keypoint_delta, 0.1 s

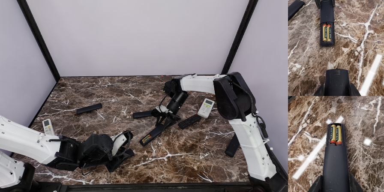R 75 621 458, -53 71 -47, -58 10 81, 37. L -79 604 316, 61 66 44, 58 1 -82, 36. Camera 663, 0 68 74, 100 1 0

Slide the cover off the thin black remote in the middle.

R457424454493544595548535541 L487511512533456486551459486
